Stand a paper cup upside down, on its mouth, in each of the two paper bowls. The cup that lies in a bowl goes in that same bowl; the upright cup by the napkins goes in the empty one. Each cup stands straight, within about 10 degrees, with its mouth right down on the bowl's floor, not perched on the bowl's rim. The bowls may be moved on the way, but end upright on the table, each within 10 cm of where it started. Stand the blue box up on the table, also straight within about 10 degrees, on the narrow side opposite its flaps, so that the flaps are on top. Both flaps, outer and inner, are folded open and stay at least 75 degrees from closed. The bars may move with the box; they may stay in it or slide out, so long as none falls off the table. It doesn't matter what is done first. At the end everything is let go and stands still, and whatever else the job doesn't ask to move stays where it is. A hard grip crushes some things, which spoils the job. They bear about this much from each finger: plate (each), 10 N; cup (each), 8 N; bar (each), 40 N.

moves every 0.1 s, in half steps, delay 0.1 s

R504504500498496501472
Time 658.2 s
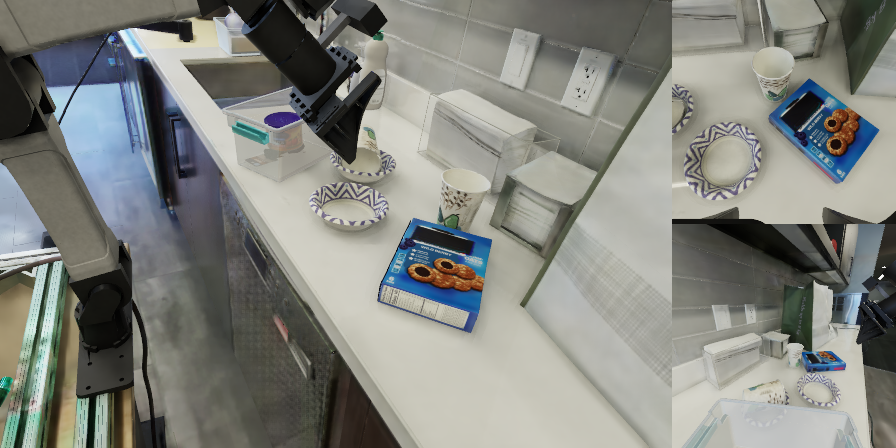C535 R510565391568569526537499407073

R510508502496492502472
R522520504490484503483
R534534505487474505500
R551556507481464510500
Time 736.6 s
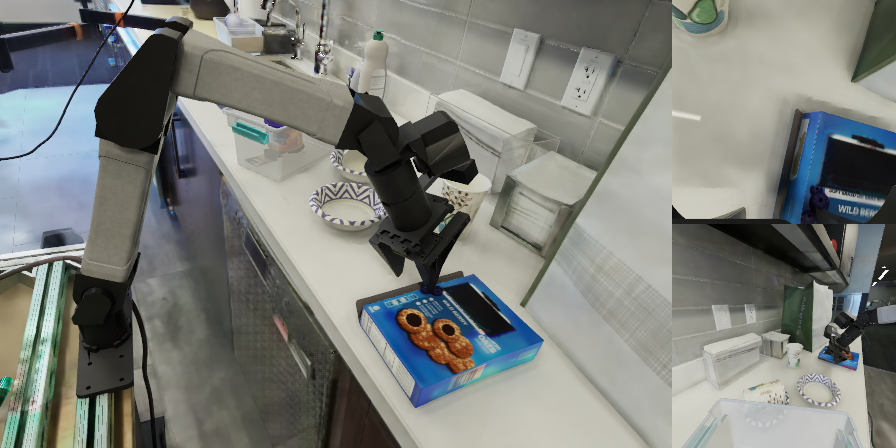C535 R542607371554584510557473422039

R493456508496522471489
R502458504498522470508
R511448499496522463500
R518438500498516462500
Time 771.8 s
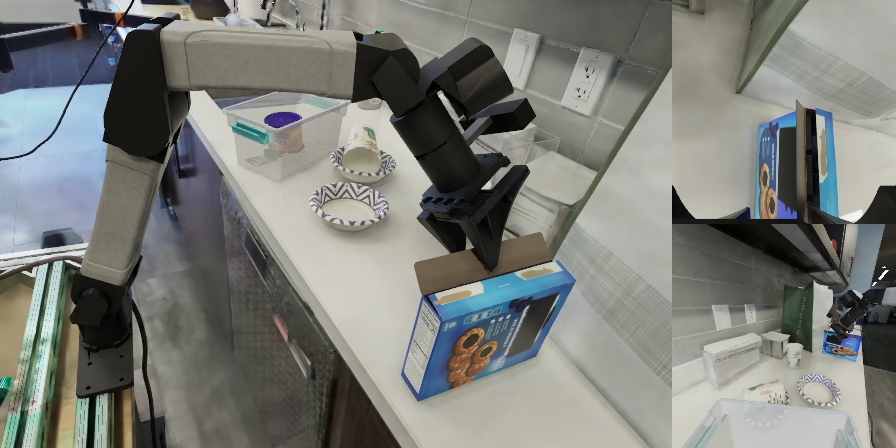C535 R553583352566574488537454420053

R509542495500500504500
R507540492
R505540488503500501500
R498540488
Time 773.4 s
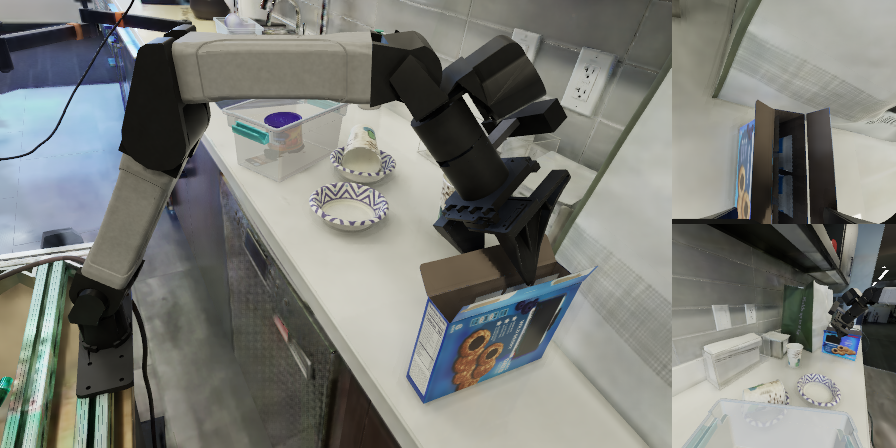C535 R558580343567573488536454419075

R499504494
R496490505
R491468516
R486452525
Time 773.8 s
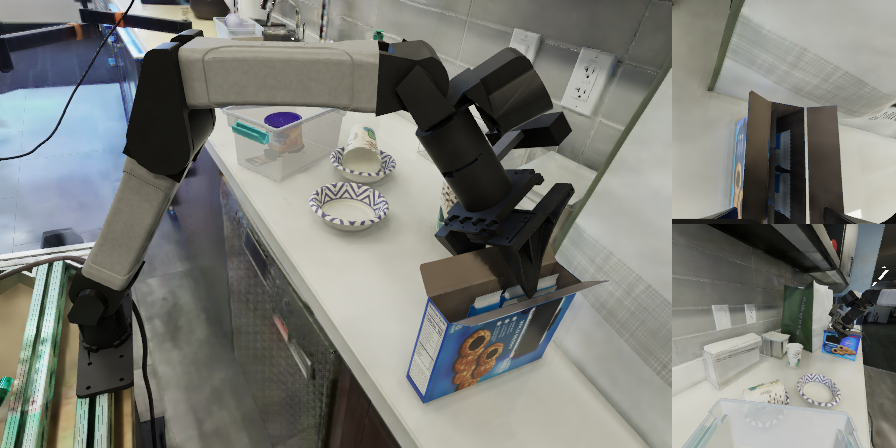C535 R558581342566574488537454419075

R482438534
R478438543
R475452543502500508500
R470472534501502511500
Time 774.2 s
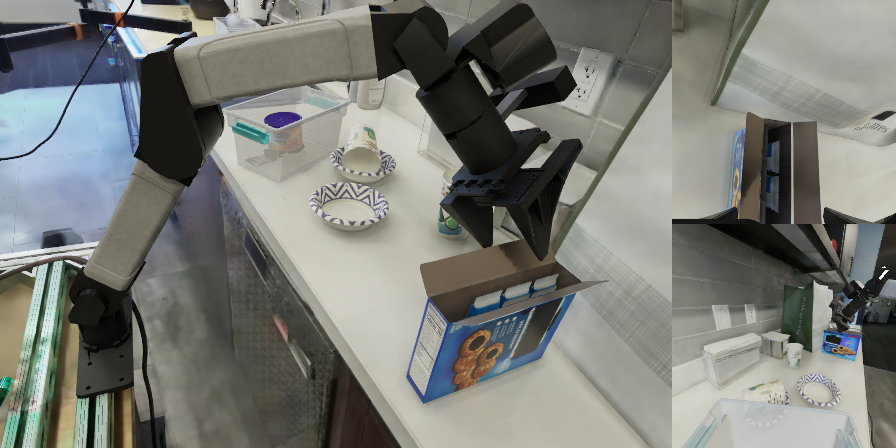C535 R559568347570570490537452421075

R468498517500506513500
R470514507501508515500
R478516505500508513500
R484510504500508509500
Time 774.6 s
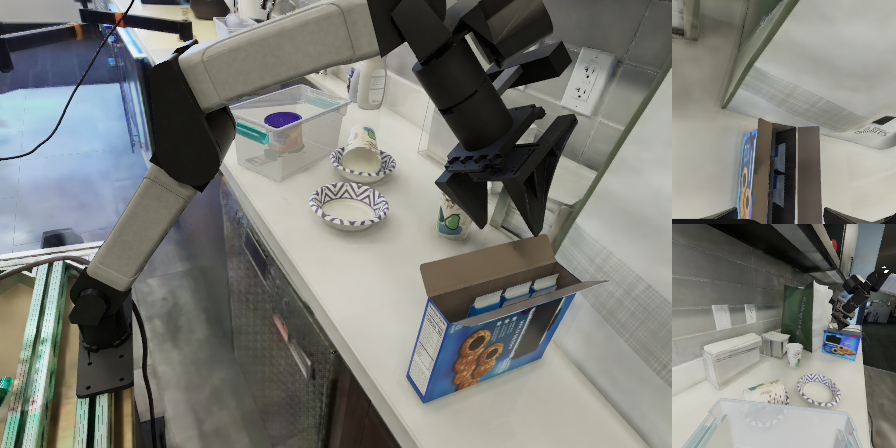C535 R557567349567573491540454421075

R488502504500506504500
R488498504499506503500
R491496505
R495496503
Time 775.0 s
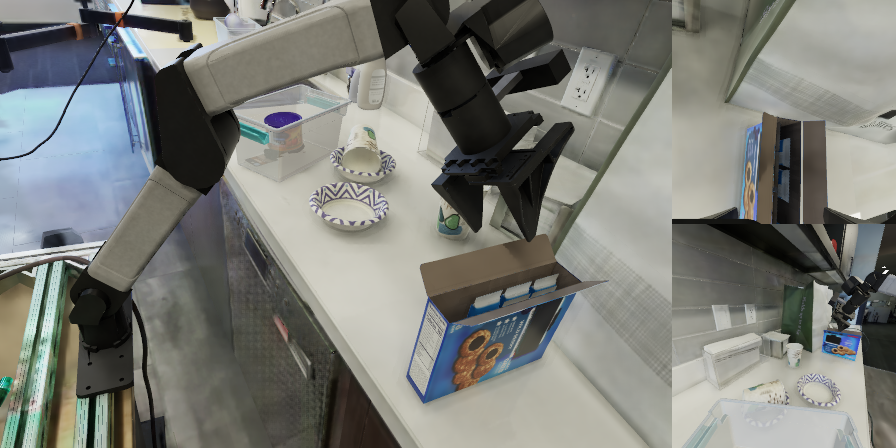C535 R555568349565575490539455420075

R498496501
R499496498
R499496498
hold
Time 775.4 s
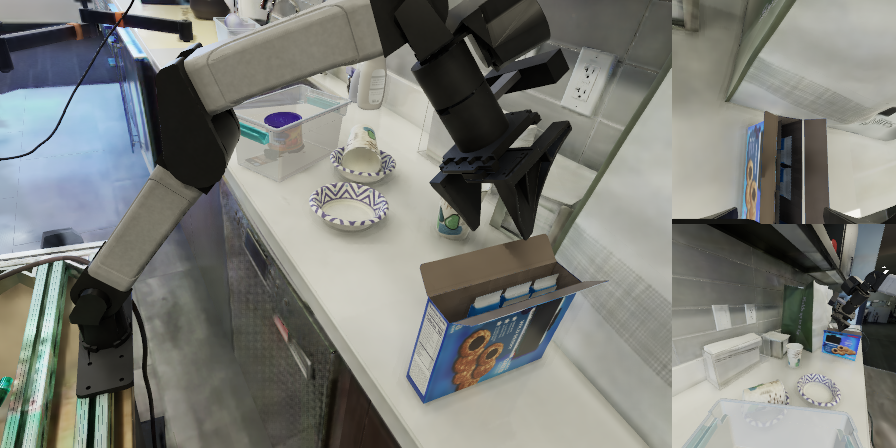C535 R555568349565575489538454420075

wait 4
R505498513504496498500
R509500525505494497500
R518504556511486494500
R528508587514480493500
R540512626521470489500
R546518652527464488500
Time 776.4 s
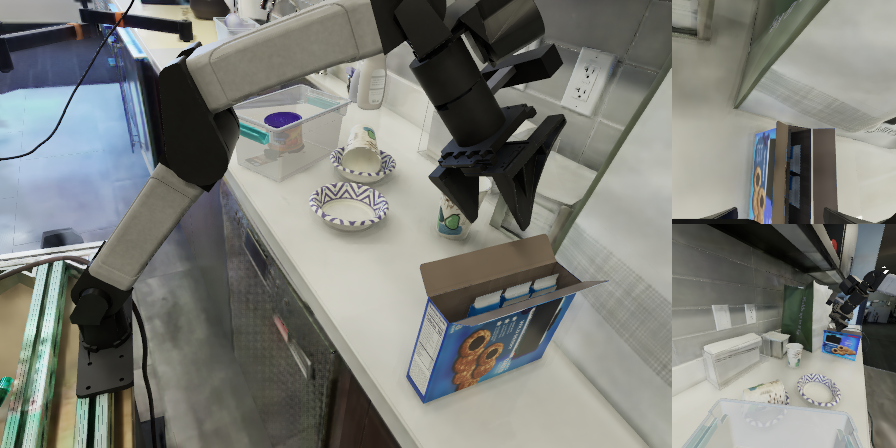C535 R557568358567574495542456421075

R546524668532458488500
R542520673535458488500
R534520675535456488500
R528518677536456490500
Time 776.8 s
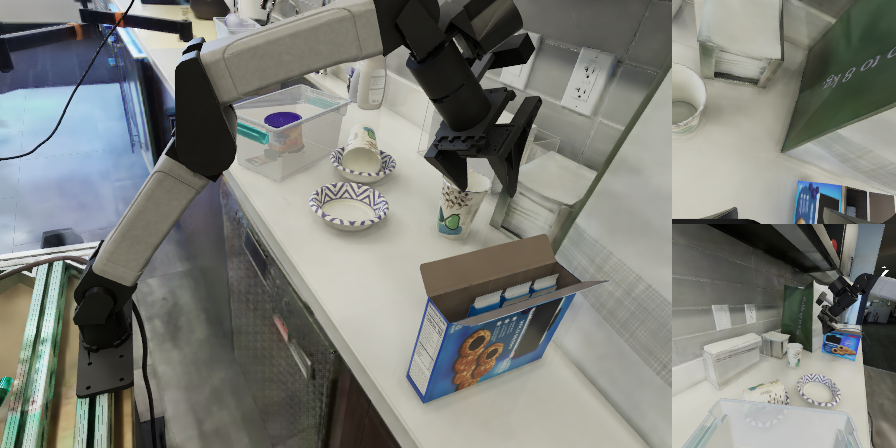C535 R561570383570569518556464425075

R518524679535456493500
R508524681536454495500
R496528681534454496500
R488528678533454498500
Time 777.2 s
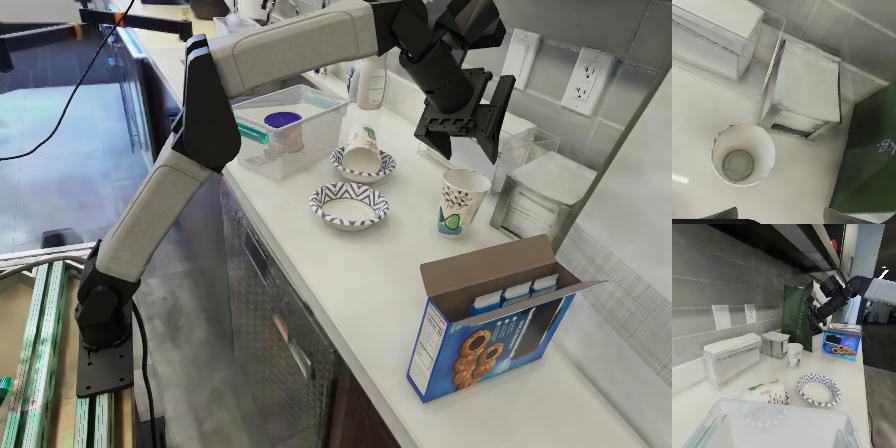C535 R561571409565562543570472434075

R476524678533452498500
R468518675533452498500
R457520672532452501500
R447522669530452502500
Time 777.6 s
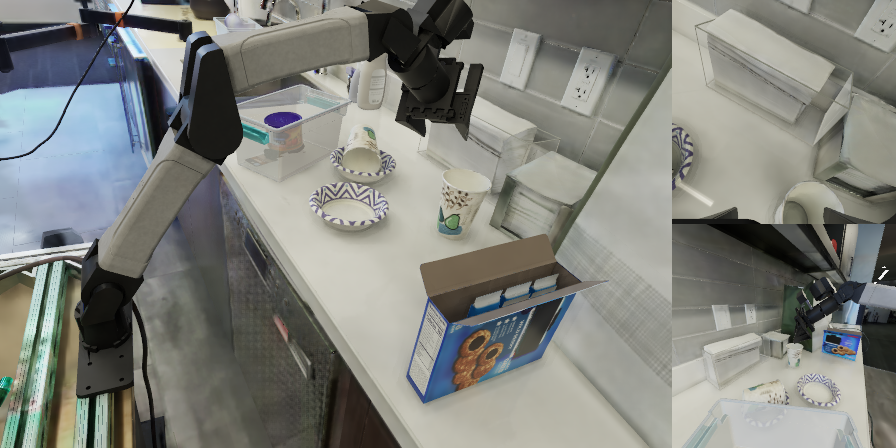C535 R554571434554554564583479448075

R438524664530450505500
R429528660528450506500
R420528653528450506500
R412530646526450507500
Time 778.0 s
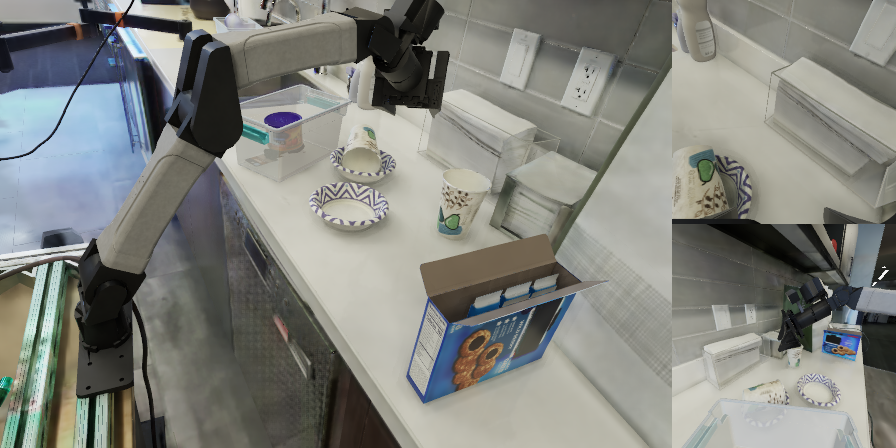C535 R543572458537545581593485466075

R416540628521454509500
R425542610519458510500
R444562582511468512500
R460584557504476516500
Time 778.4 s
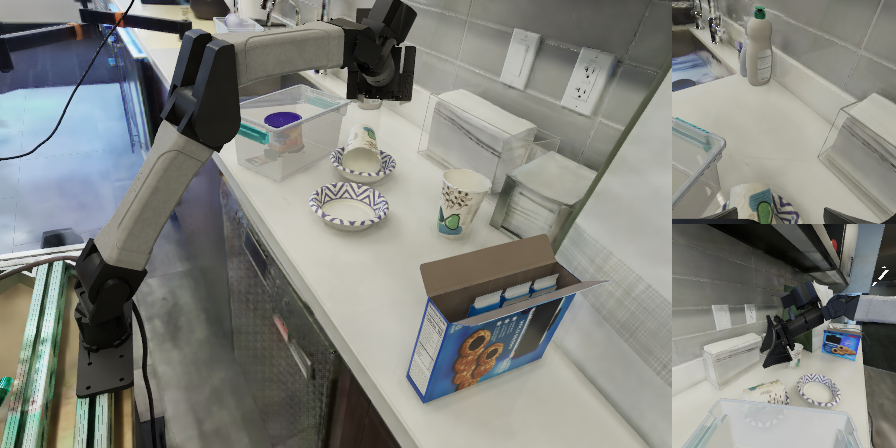C535 R530574475518538591598490484075

R479594534498484517500
R491598521494490519500
R494582514494492514500
R494568510497494511500
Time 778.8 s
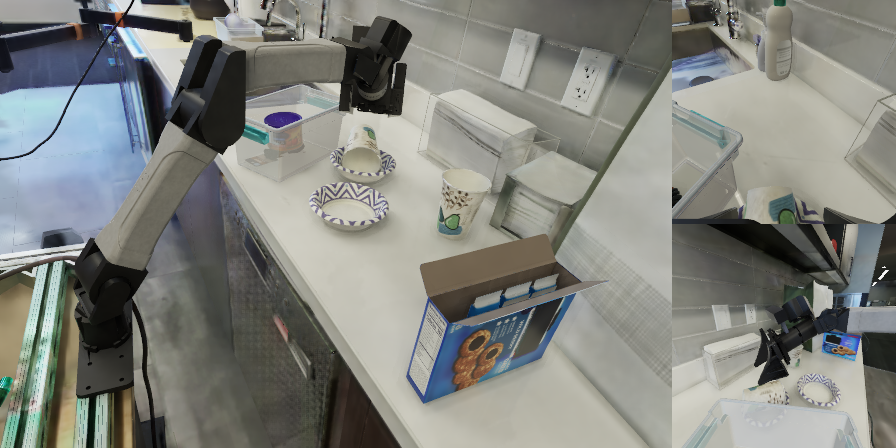C535 R528584478512541590599497488075

R493550508498494510500
R493540508499494507500
R494530510501494506500
R493528508500494504500
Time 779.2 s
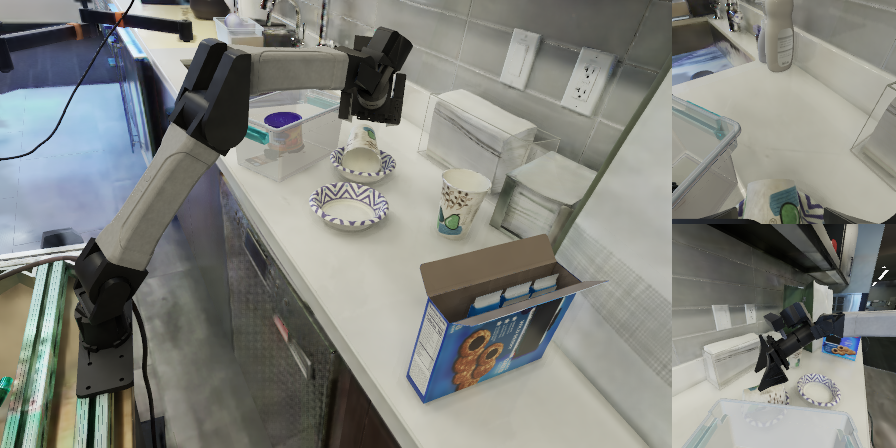C535 R528587478511543590599498488075

R494528510500494504500
R496528509500494504500
R495528507500494504500
R497522506
R497512504
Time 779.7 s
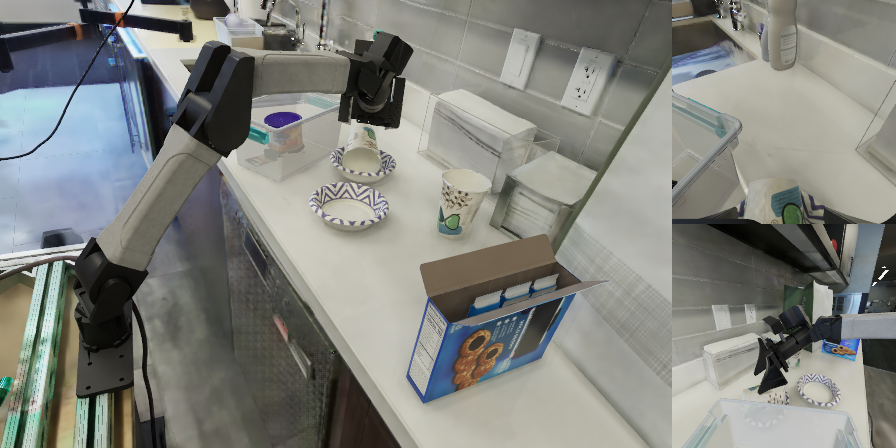C535 R527590479508543590600501491075

hold
hold
hold
hold
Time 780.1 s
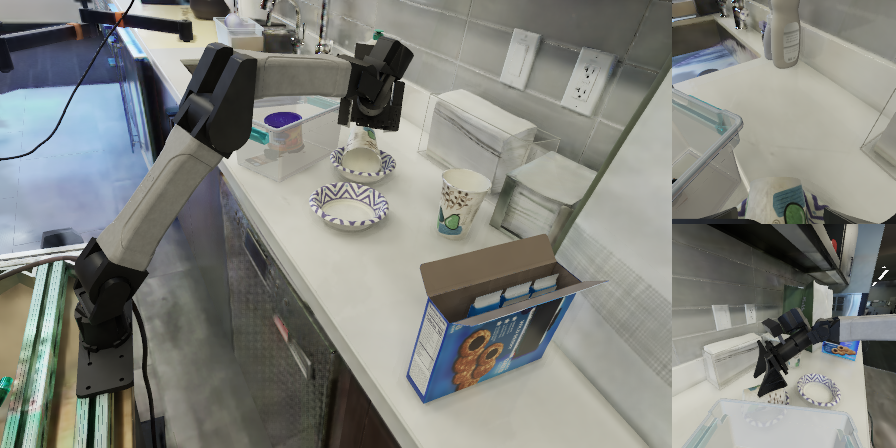C535 R527590479507543590600501491075

hold
R498504508502498499500
R495512516503496501500
R493528529503492501500
R491544539502490504500
R493554533500492504500
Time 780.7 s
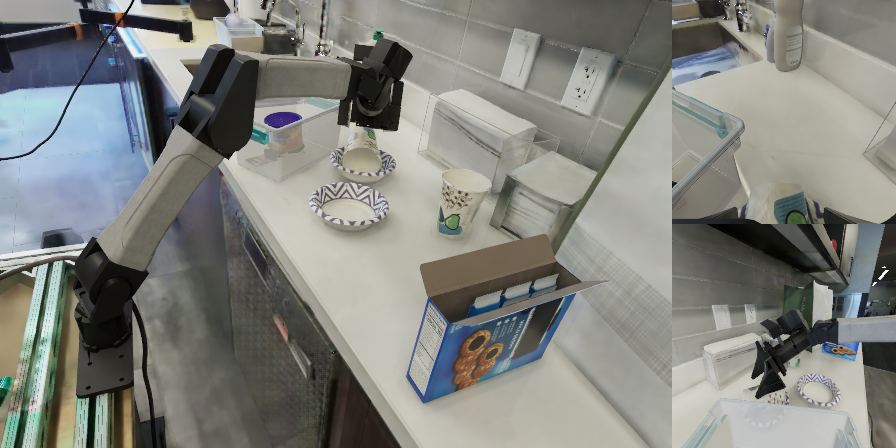C535 R526594482505542591600501494075

R496546527
R502514517
R506494511506500494500
R506492506504500495500
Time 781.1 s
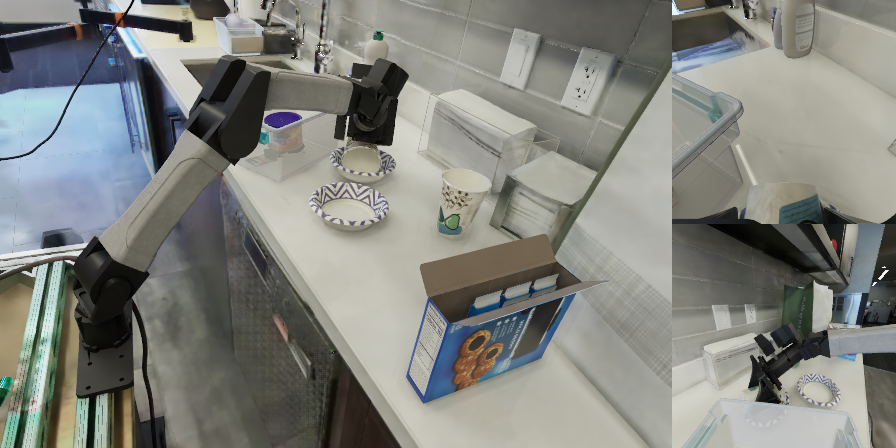C535 R526601485502542591600503497075

R503498501
R500500500500500500495
R500500500501500502495
R499500498501500502495
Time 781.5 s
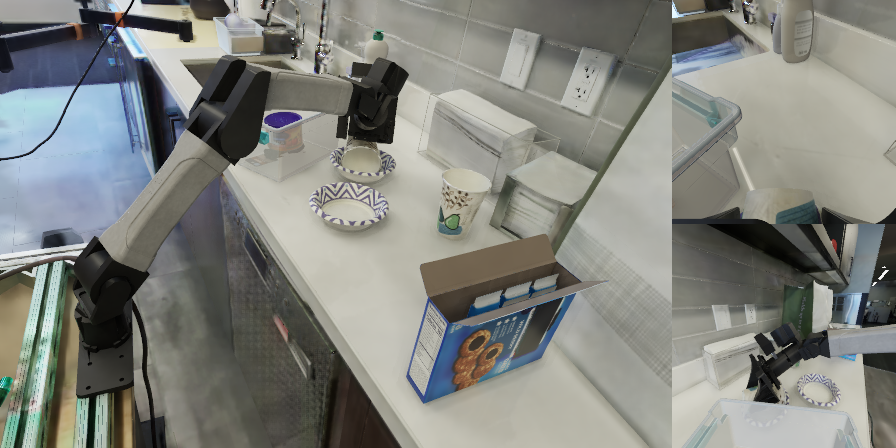C535 R526600486502541591600502497067

R499500498501500502495
R499500498500500500495
R501500497498502501495
hold
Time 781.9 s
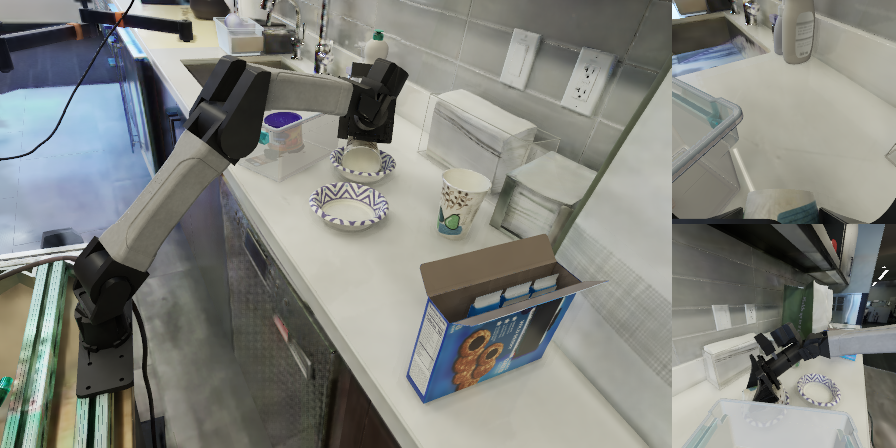C535 R526600486502541591600502497065

hold
R501488497500502500509
R501476497501502497500
R501460497504500495500
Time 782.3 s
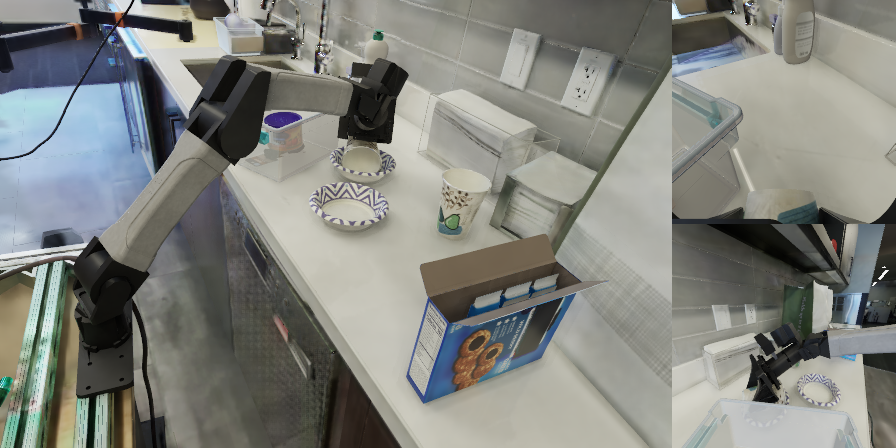C535 R526600486502541591600502497065

R501444497507500492500
R497426490509502491500
R494406485510502488500
R496392466509502484500
R501378447509502479500
R513366418507504471500
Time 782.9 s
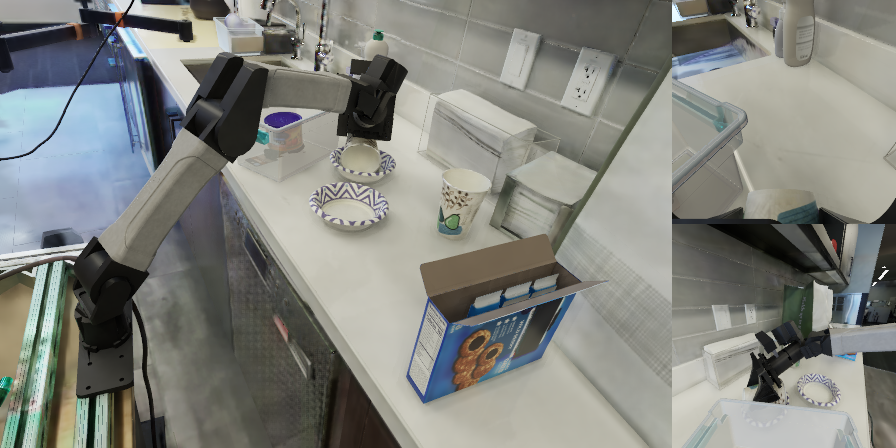C535 R524596484502540592600501497065

R531362396505506463500
R552370371502506456500
R564378360499506451500
R561396355493504449500
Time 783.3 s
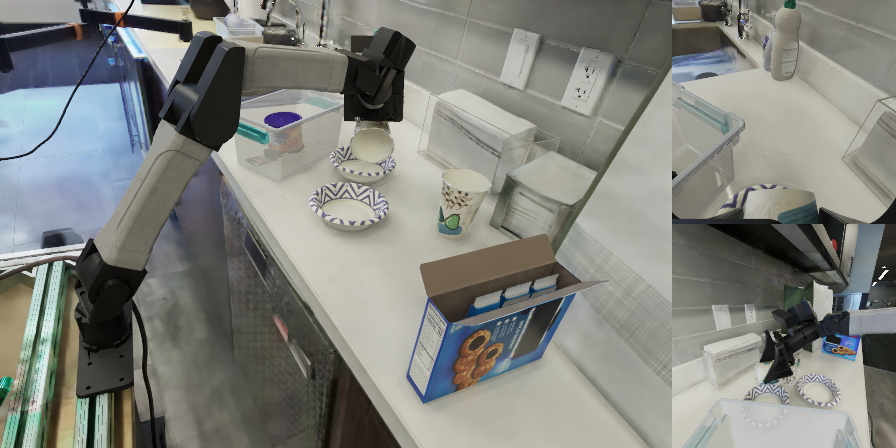C535 R533580469513536592598484492065

R553410352489502449500
R538430349484500452500
R530442346480498454500
R519464343477496460500
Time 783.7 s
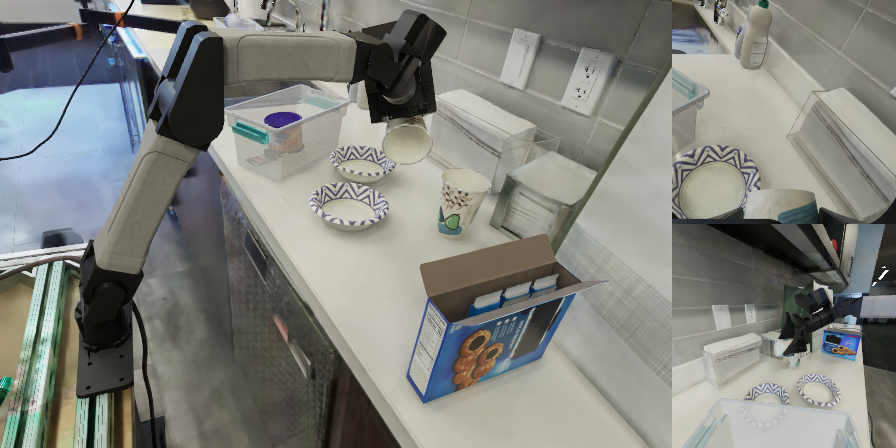C535 R544572446525538589593464490065

R514480343474496464500
R503506347473494471500
R497524352472494477500
R486544363472492485500
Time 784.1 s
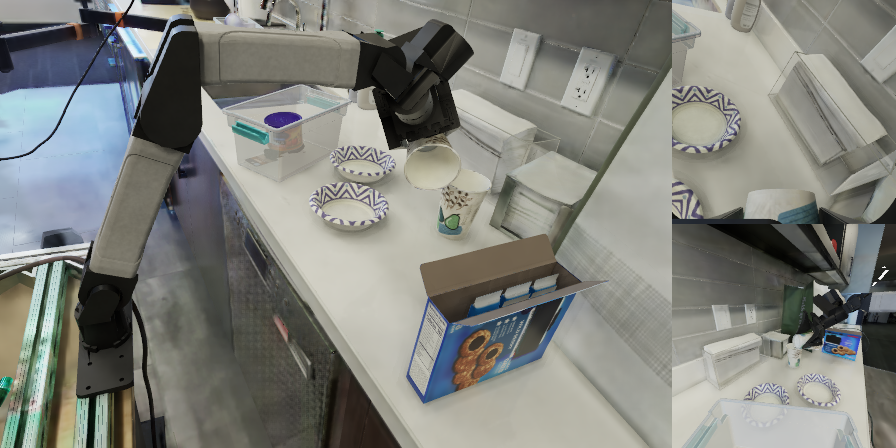C535 R549577422531546583588454493065

R481554370474490489500
R473562381477488494500
R469564385480488497500
R469558403484488499500
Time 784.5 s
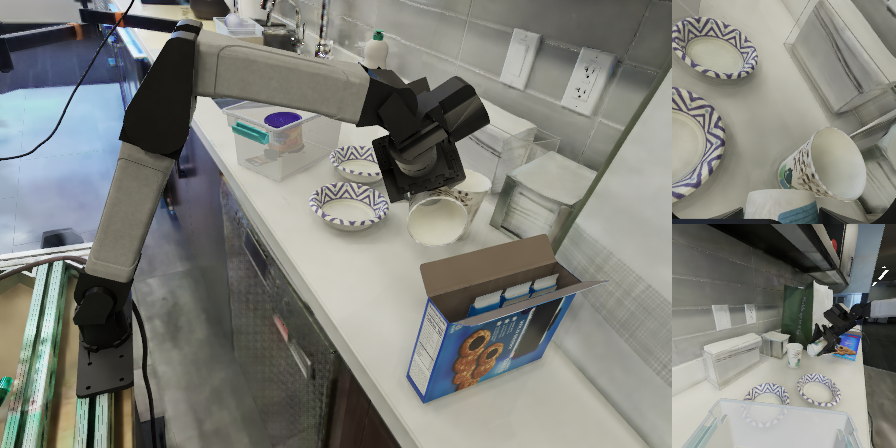C535 R547593401528557577590456500065

R471554420487488500500
R476546447492488502500
R479548464494488506500
R485542481497490506500
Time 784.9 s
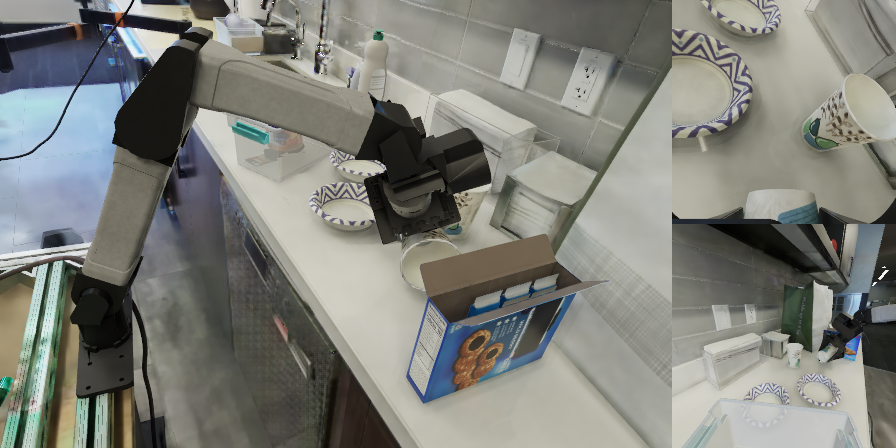C535 R544601391525561575591458504065

R489542488498492508500
R489532492499494507500
R492522493500496504500
R494512494
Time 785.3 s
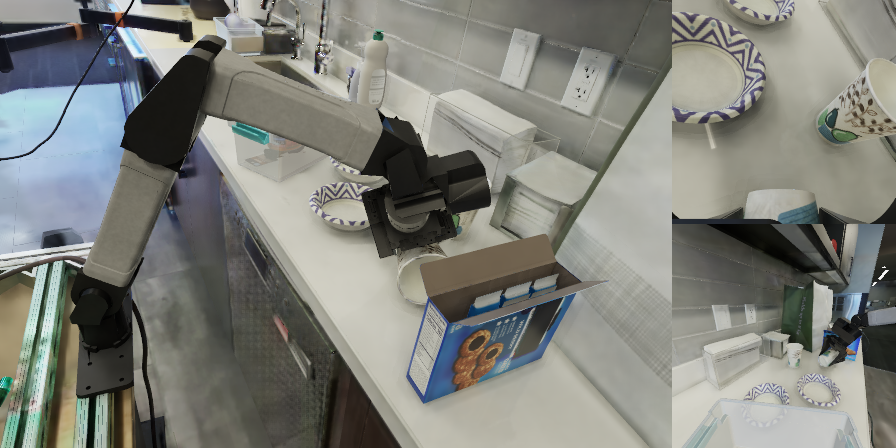C535 R544606390521563575592462507065

R496506493
R496504493
R496504493
R496504493
R498504492
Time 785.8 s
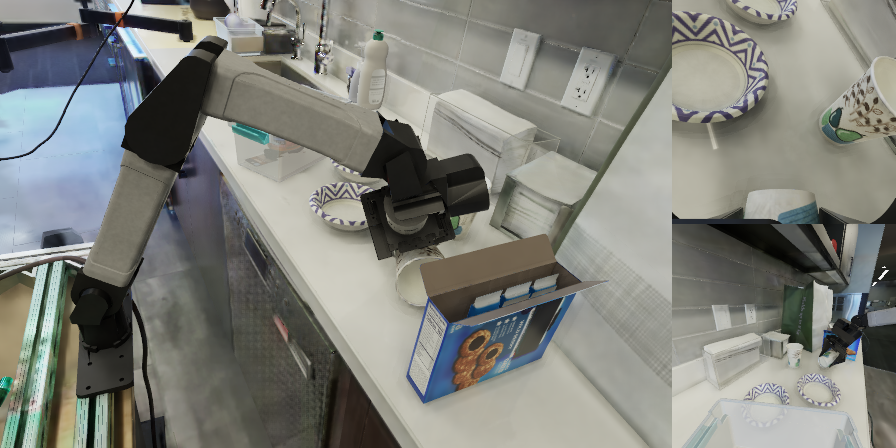C535 R543606390520563575592462507065

R496504493
R497504495
R497502499
hold
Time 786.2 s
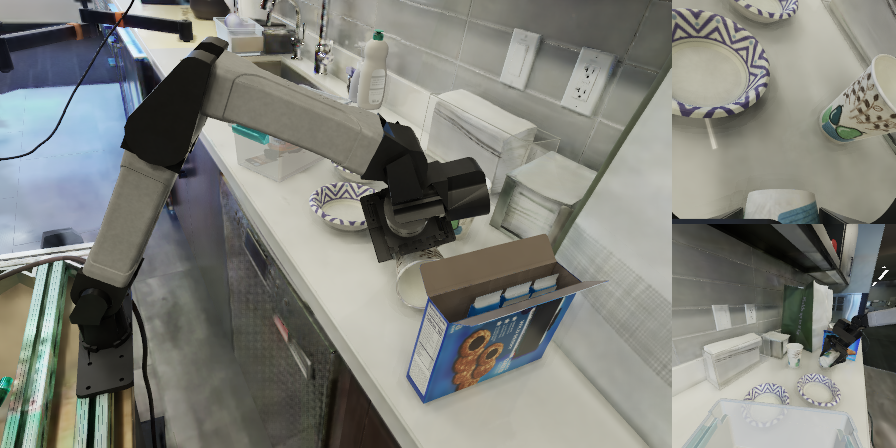C535 R543607389520563575592462507065

hold
hold
hold
hold
R503498501500500500514
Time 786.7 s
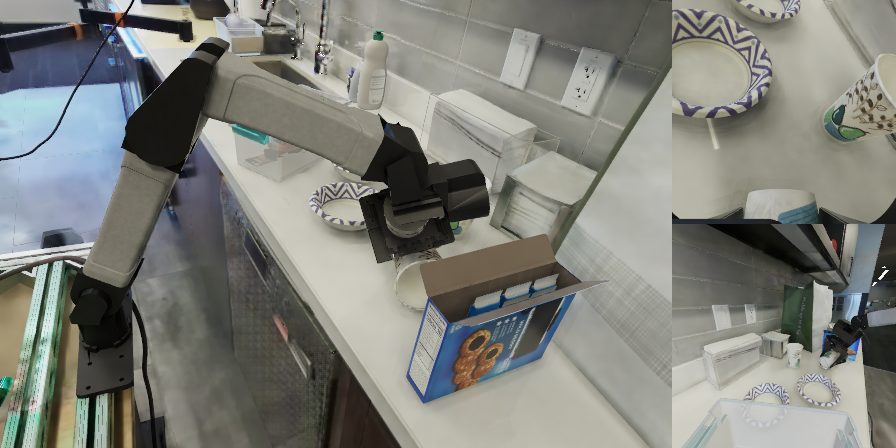C535 R543607389519563575592462508065

R503498501500500500510
R503496501500500500507
R503494501
R503484496495502498500
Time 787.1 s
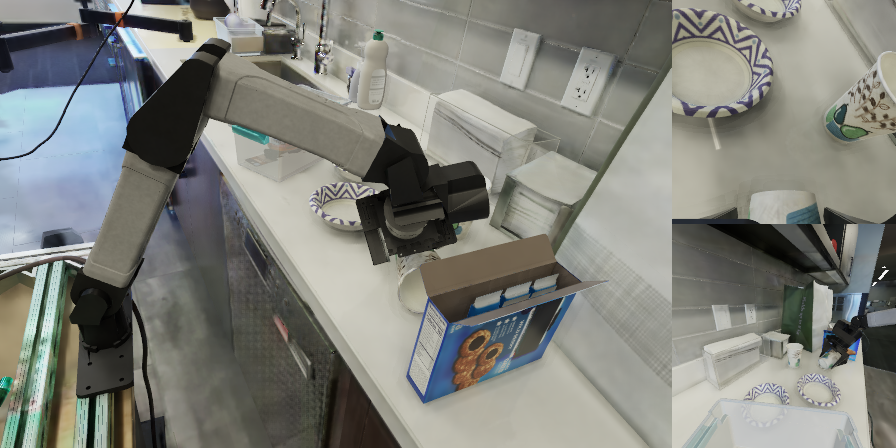C535 R542608389519563575593463508075

R502474492490504498500
R502458487478510498500
R502446478467516497500
R499438478451522501500
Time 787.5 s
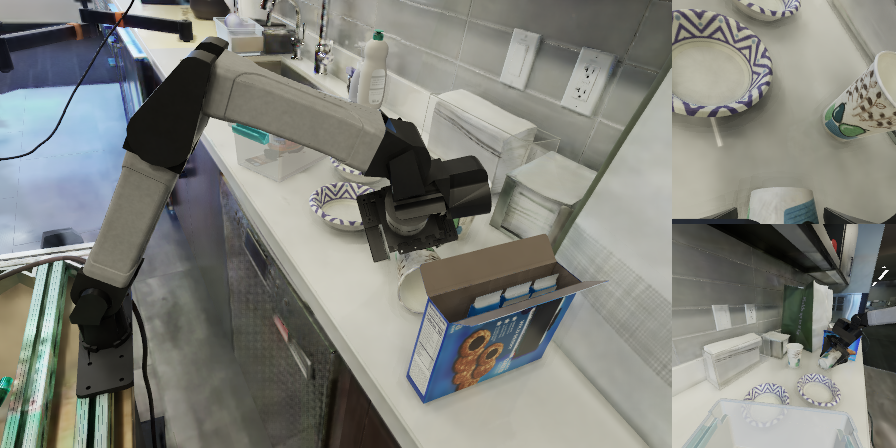C535 R543605388520567571593464508075

R492430481437528504500
R488432490425534504500
R482450491415538506500
R479482486417542510500
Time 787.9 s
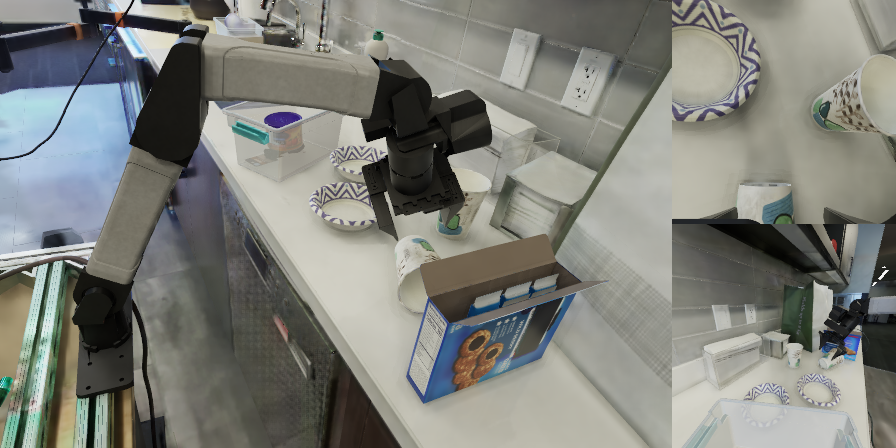C535 R543594391526584547593465511075

R482506475419544514500
R485522463432540513500
R486518457442534510500
R487510459460526505500
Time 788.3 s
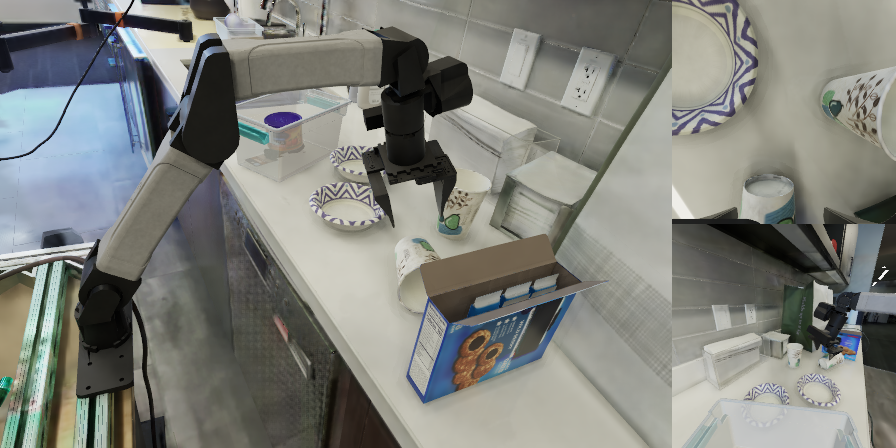C535 R542597394524596515596475511075

R494502467473520501500
R499494476483514498500
R501492486489510497500
R502490492493508495500
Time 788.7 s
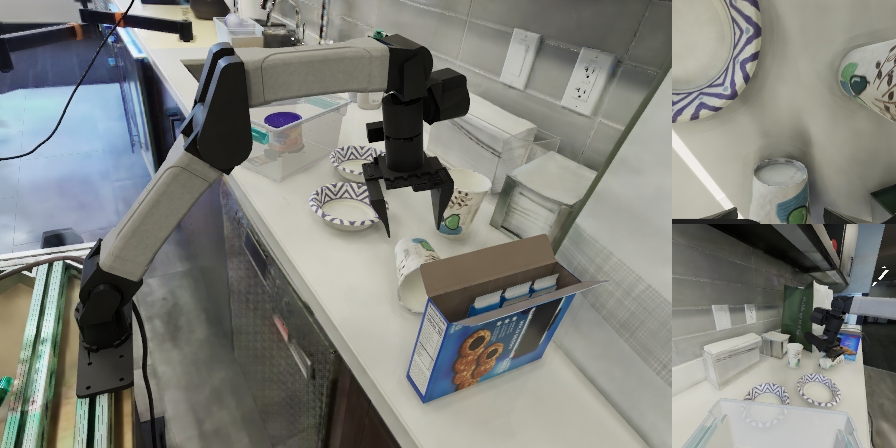C535 R542598390522597504597478507075

R502490495494506494500
R503490496495506496500
R503490496495506496500
R502490499495504496500
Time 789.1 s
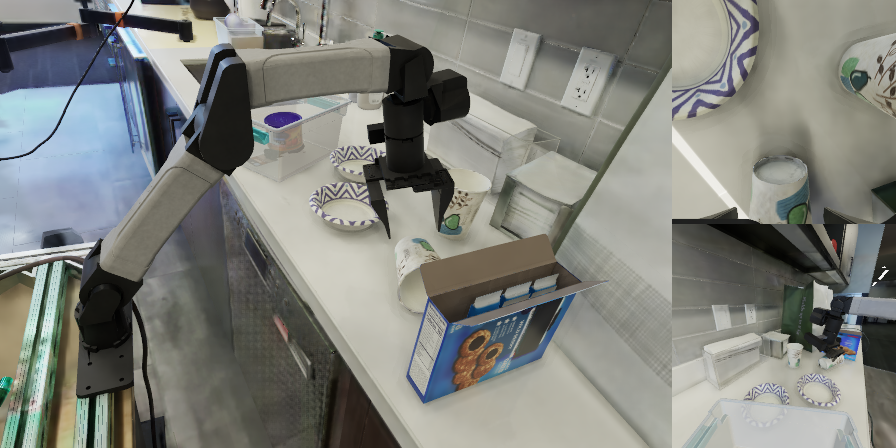C535 R542598389522597502597477506075

R503494501
hold
hold
hold
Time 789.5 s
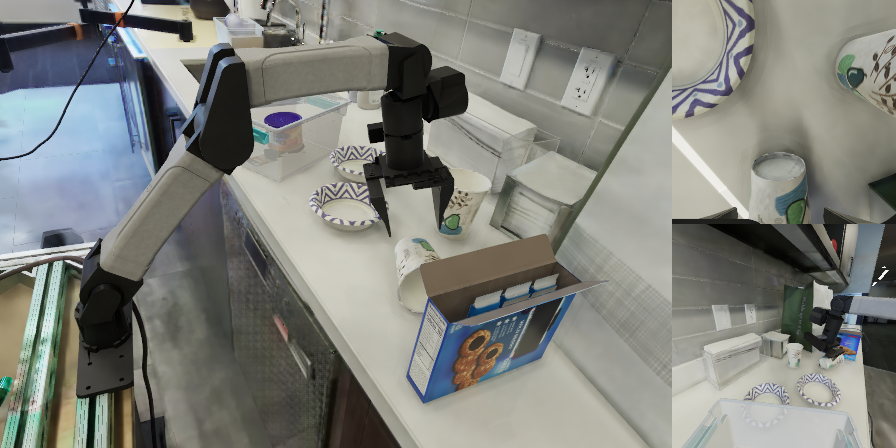C535 R542597389524597500597476506075

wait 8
R502508499
R502516499499500503500
R506534499499500507500
R510554497497500511500
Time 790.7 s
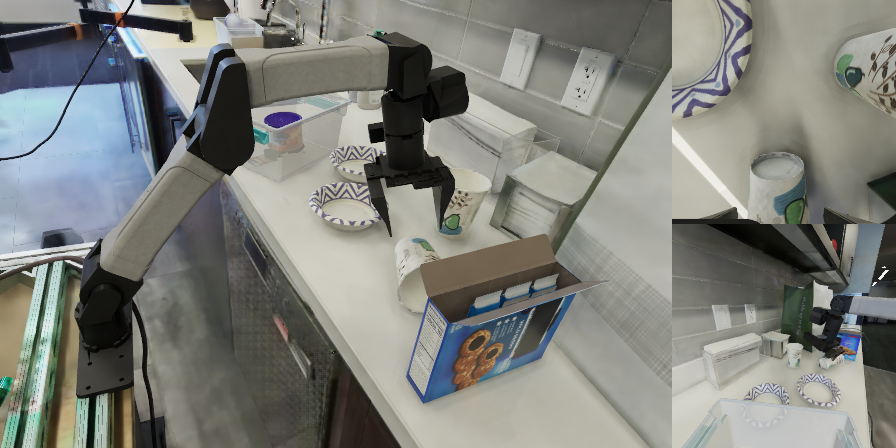C535 R542598389524597500597476506075

R514566497495500512500
R515566499495500512500
R514554497498500508500
R516544496498500505500
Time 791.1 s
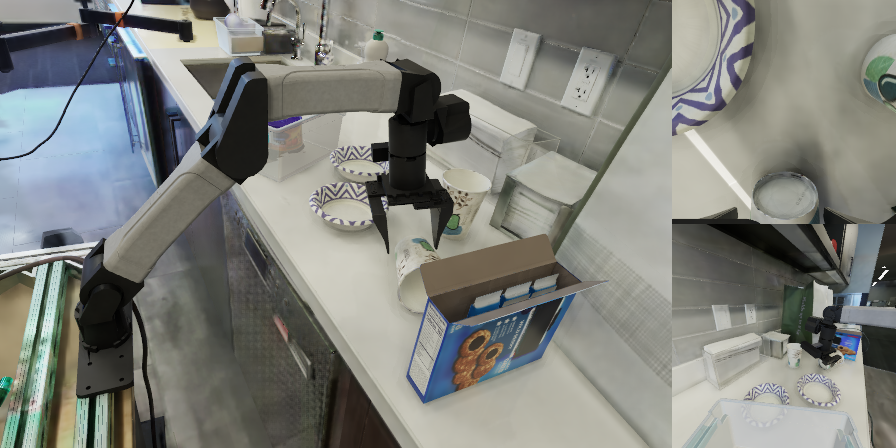C535 R542609389514599497599486506075

R516524496
R516510496
R516502496
R514496497
